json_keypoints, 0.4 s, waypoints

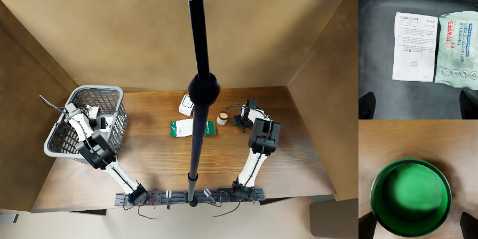R 429 -373 17, 26 -5 -96, -23 -97 -1, 87. L 400 518 131, 42 -6 -91, -2 -100 5, 80. Camera -124 41 993, 53 0 -85, -3 -100 -2
{"right": {"points": [397.6, -366.8, 132.5, 441.3, -320.9, 17.3, 416.5, -425.5, 16.4]}, "left": {"points": [349.6, 524.4, 239.7, 398.6, 467.8, 133.5, 400.5, 567.6, 128.2]}}

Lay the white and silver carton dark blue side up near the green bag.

{"right": {"points": [397.6, -366.8, 132.5, 441.3, -320.7, 17.3, 416.5, -425.7, 16.4]}, "left": {"points": [358.7, 532.3, 229.9, 399.0, 477.1, 119.3, 407.9, 576.7, 118.0]}}
